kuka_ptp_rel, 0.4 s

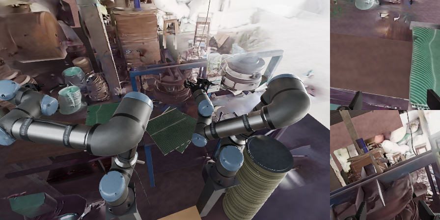R joints -34 -76 -147 31 27 29, 490 -248 433, 99 -13 -9, -15 -93 -33, 74. L joints -24 -74 -107 -70 65 52, 410 621 408, 51 9 -86, 16 -99 0, 88. Camera -334 135 1013, 70 -17 -69, -23 -97 0

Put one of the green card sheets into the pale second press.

R: PTP_REL {A1 17.73, A2 -20.51, A3 0.79, A4 27.80, A5 -21.41, A6 10.22}
R: GRIP(50.4)
L: PTP_REL {A1 4.25, A2 -10.51, A3 5.51, A4 6.22, A5 -2.35, A6 0.33}
